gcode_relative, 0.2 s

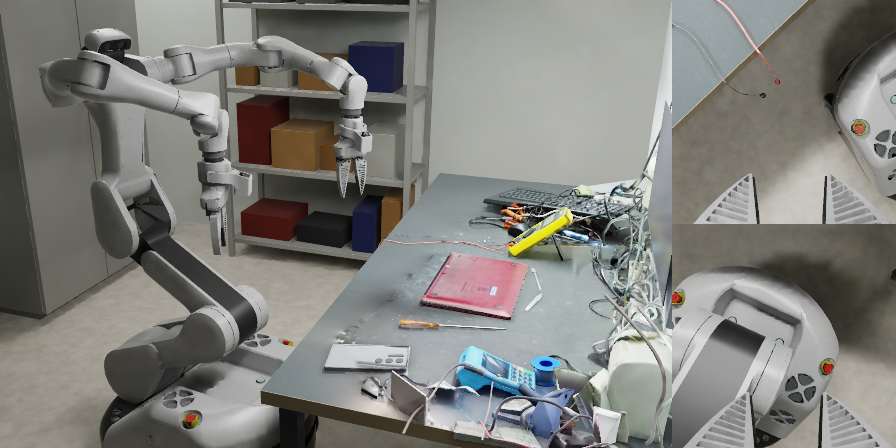R 164 -93 96, 1 0 -100, 42 -91 0, 52. L 291 417 131, 0 0 -100, -53 -85 0, 53. Base. Camera 1320 -1494 810, -46 82 -34, 87 49 0

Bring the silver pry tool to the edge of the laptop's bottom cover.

T1 G91 G1 X0.0 Y0.0 Z0.0 A0.0 B0.0 C0.0 S52.3
T2 G91 G1 X0.0 Y0.0 Z0.0 A0.0 B0.0 C0.0 S53.0
M100 (base) 9.0 3.7 -0.8
